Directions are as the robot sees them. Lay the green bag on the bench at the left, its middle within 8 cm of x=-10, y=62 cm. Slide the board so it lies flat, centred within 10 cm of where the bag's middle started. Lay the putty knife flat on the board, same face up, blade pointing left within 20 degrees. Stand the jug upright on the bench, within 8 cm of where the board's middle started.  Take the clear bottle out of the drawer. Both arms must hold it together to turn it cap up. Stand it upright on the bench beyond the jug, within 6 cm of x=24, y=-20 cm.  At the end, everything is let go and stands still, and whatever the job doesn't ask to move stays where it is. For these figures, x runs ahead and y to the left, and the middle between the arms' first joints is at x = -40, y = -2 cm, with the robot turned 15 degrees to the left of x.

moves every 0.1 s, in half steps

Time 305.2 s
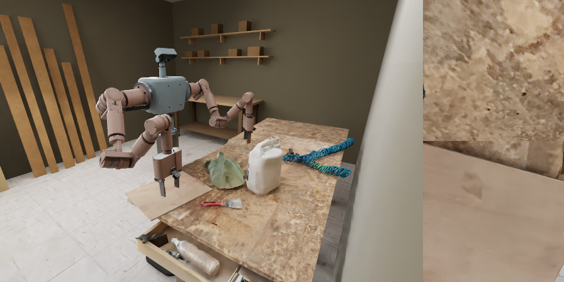C520 R448640467500600500446500416081e399606476 L562639636500600499511499401082e514605643

R508504509500494493500
R518506524499486486500 L496504502
R529514545500476472500 L496504502
R541518561500466461500e387488436
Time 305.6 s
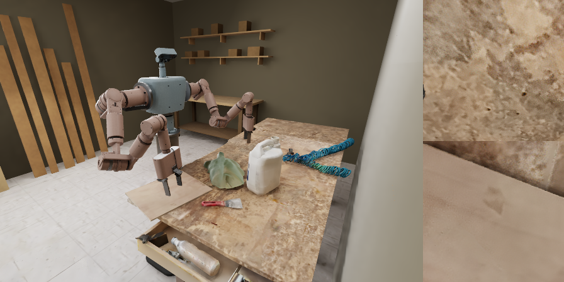C520 R454641473517599499456507410081e393606475 L562639636500600499511499401082e514605643

R544522567502462457500e303326306
R529524565499456458500
R522528573501456454500e368250370
R523532580504456449500e398312424
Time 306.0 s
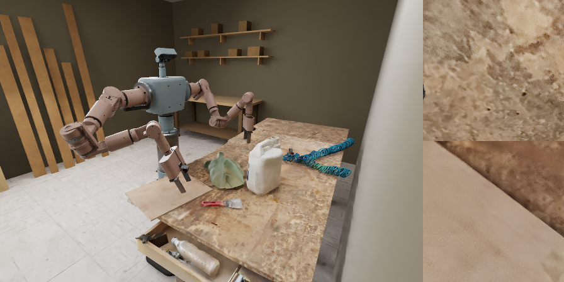C520 R466644485543590505486512402081e369579451 L562639636500600499511499401082e514605643

R525530580504454445500e415398467
R533526579502452445500e437474493
R534524573500458452500
R538524571502462457500
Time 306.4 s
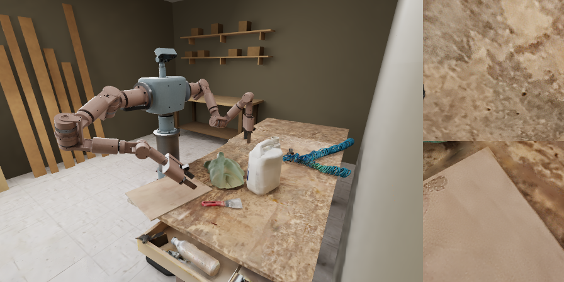C520 R474648501570567525526509404081e357572449 L562639636500600499511499401082e514605643

R539524569503464460500
R540522567504468461500
R535518551506476469500
R530518543504480473500e466630566
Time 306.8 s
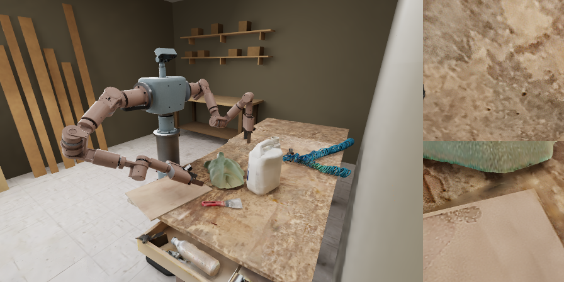C520 R480650510576552539547499412081e356582453 L562639636500600499511499401082e514605643

R518514529507490481500e474592549
R503512518508498493500e487544527
R498506511506500501500
R501500505
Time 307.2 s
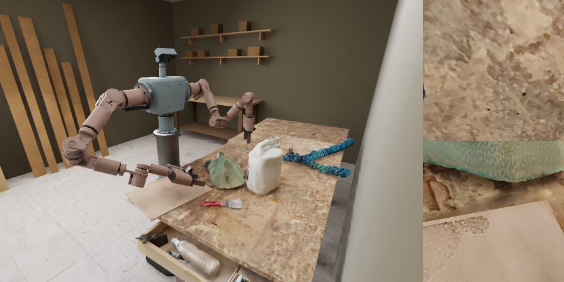C520 R481652513577547543549499413081e353592458 L562639636500600499511500401082e514605643

R501500505
R501500505
R500500507
R500500504
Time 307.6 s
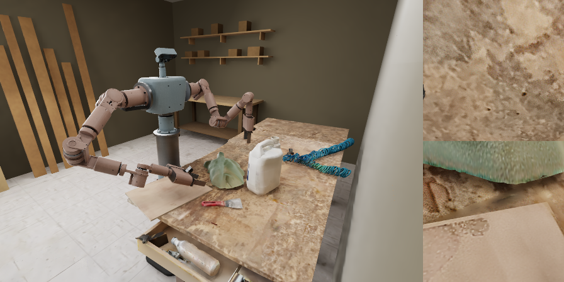C520 R482652513577547543549499413081e354592458 L562639636500600499511500401082e514605643

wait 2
R512506507
R522510513
R540518523
R555524532
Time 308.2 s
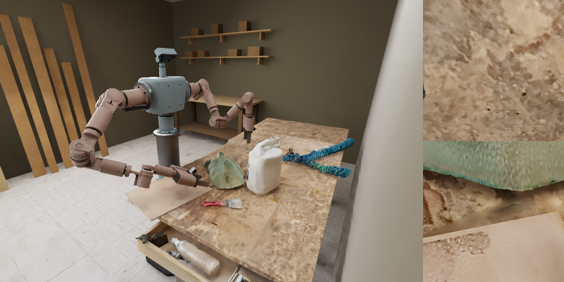C520 R487656516577547543549500413081e360595459 L562639636500600499511500401082e514605643

R555514537
R550506534
R543502534
R537498540500496500500
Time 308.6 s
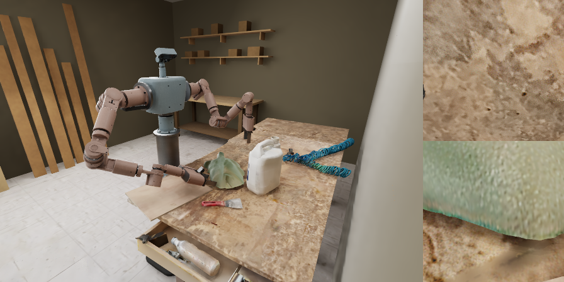C520 R497657523577547544549500413081e372598462 L562639636500600499511500401082e514605643

R536496553498494499500e549510515
R538496562499494497500e553512520
R543496574499492497500
R545496582500492500500
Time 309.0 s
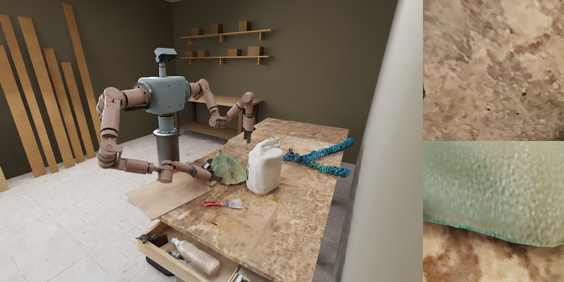C520 R506657536576546546552501415081e384599465 L562639636500600499511500401082e514605643

R550494580498492499500
R554492578499492497500e567516544
R560492572499492497500e560528556
R565496568500494500500
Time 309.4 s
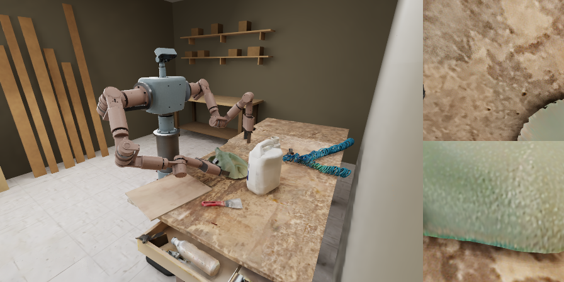C520 R516657549574546550556499417081e397600472 L562639636500600499511500401082e514605643

R567496567500494500500
R567494567500492500500
R567494567502494501500e556522579
R567494567503494499500e554520587
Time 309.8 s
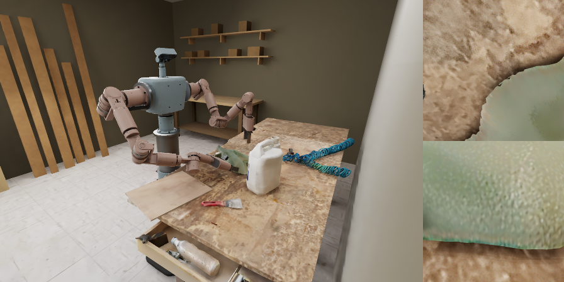C520 R530656562571547552560499420081e410604486 L562639636500600499511500401082e514605643

R564496565
R558498564503496502500
R540496546
R526496531
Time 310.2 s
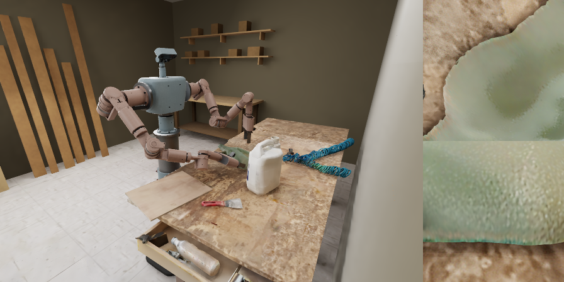C520 R542656574569546555562500422081e420605502 L562639636500600499511500401082e514605643

R511498513
R502500504
hold
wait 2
R485490489500498500500
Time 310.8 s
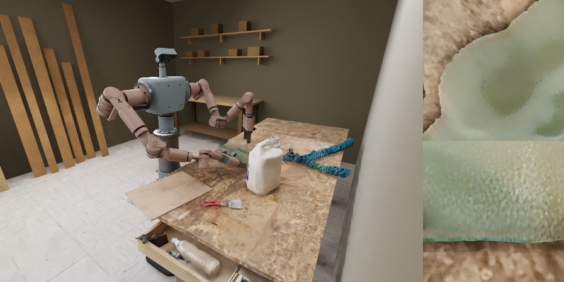C520 R542656575569546556563500422081e420604502 L562639636500600499511500401082e514605643

R471482478
R445476452502498497500 L494500490500498500500
R419472432 L488500481500494500500
R405486417502498497500 L467502449500484500500
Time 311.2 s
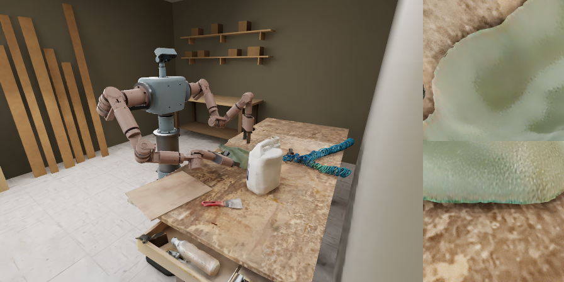C520 R532651567569544557563501423081e413604489 L561639634500600500514500401082e513605642

R395500414e386524426 L449502417500476500500
R393504414504500498500e376526439 L433502396500474500500
R392506416502498497500 L429504391500474500500
R392508416504500500500 L428506393500476500500
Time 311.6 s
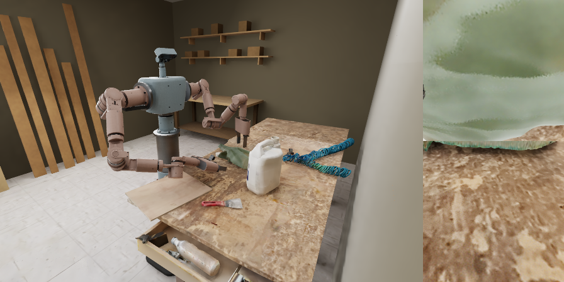C520 R507650549569541560566498425081e385607474 L547639611501600499540499408082e505606636

R392506416505500499500e372508469 L429504391500474500500
R392506416e372506481 L429504391500474500500
R392508416504500500500 L431504393500474500500
R391506418504498498500 L440502405500480500500
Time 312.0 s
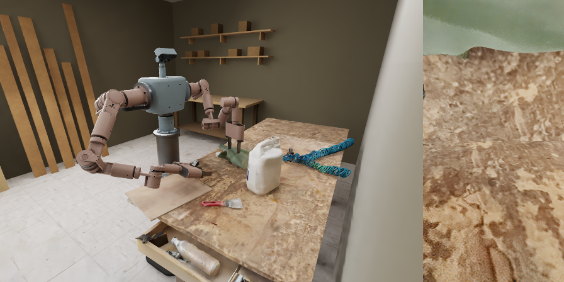C520 R485649532569537562568498426081e360607469 L531641589500600499560500420082e506604634

R391506418505500499500 L449500417501482498500e528468484
R394508420 L467500449501488498500e526474492
R395510422504500500500 L489498480
R410522432e430484508 L497498494
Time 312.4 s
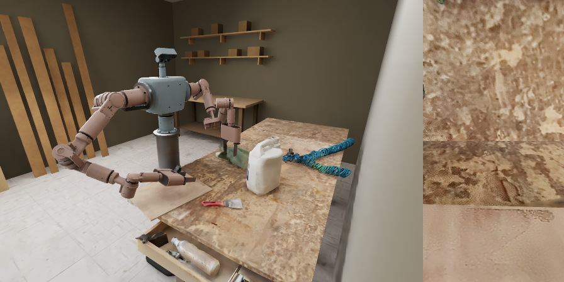C520 R464650516569534564569498427081e341601467 L526641579500600500566500425082e510600633

R424534440e450496515
R445538459 Le533490515
R463538472 Le543488518
R483526485 L505500503
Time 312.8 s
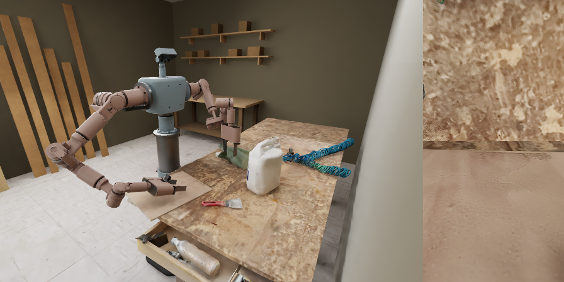C520 R454658508569535564568499427081e334601470 L526641579501600500565500424082e514599634

R496514495
R500504500
Le528488512
Le526490511
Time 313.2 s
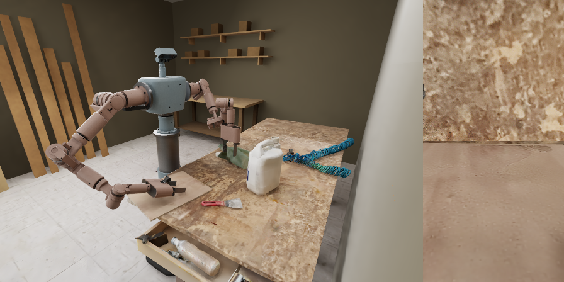C520 R453658508569535564568499427081e334602470 L525641579500600500566500425082e515598635

hold
hold
hold
R500504500
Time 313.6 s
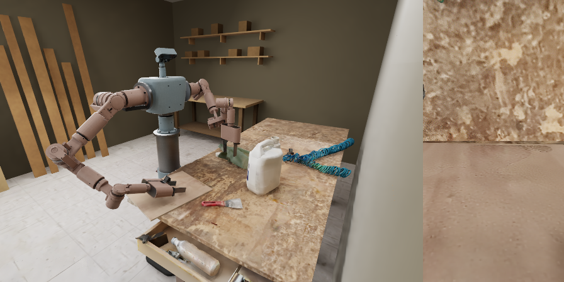C520 R453659508569535564568499427081e334602470 L525641579500600500565500424082e516598635

R500504500
R500504500
R500504500
R500506500
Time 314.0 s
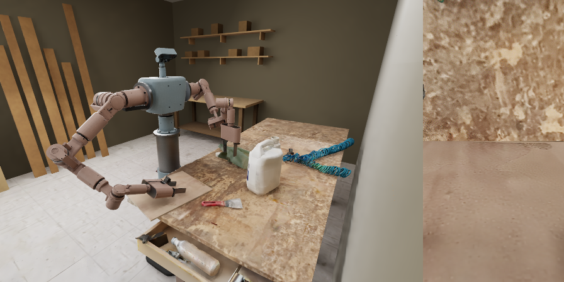C520 R453659507569534564568499427081e334602470 L525641579500600500565500424082e517598635

R500506500
R500504500
R500504500
R500500500
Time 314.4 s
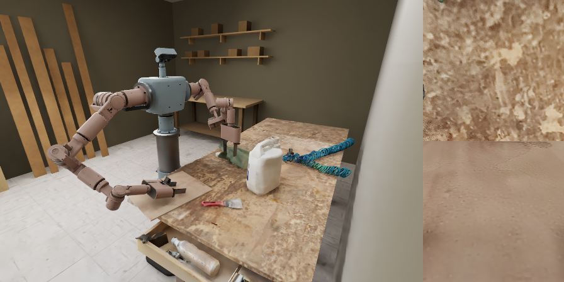C520 R453660507569534564568500427081e335603471 L525641579500600500565500424082e517598635

R500500500
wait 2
R500494500 L501518498500496500500
R500486500 L501534498
R484482491 L502562501502496501500e513518529
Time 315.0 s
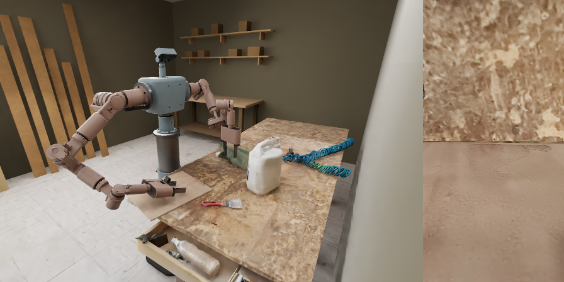C520 R453658507569534564568499427081e334601470 L526645578501600499567499426082e517599637

R470478485 L502586501e514524536
R444486472 L507582508
R423494462502498501500 L507570511
R410502457 L515546518
